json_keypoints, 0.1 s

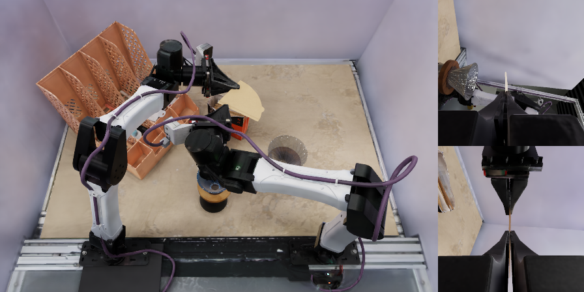R 300 -7 317, 99 5 -15, 15 -7 99, 1. L 394 -42 298, 6 -99 -11, 17 -10 98, 0. Camera -165 6 966, 48 0 -88, 0 -100 0
{"right": {"points": [181.9, -13.8, 334.6, 298.9, -6.6, 306.6, 302.1, -8.0, 327.4]}, "left": {"points": [386.6, 77.3, 311.7, 395.8, -42.8, 308.1, 392.4, -40.7, 288.3]}}

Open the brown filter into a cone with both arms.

{"right": {"points": [183.0, -13.7, 334.5, 298.9, -5.1, 300.1, 304.1, -7.2, 333.7]}, "left": {"points": [386.7, 77.1, 311.3, 397.9, -42.7, 307.4, 394.4, -40.7, 287.8]}}
